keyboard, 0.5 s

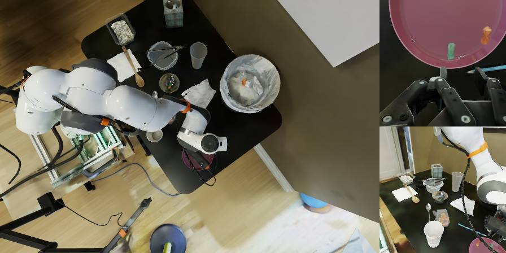R 111 1024 28, 7 100 2, -69 3 73, 43. Camera 1104, 2 99 12, 100 -2 0

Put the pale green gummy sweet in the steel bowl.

> x1
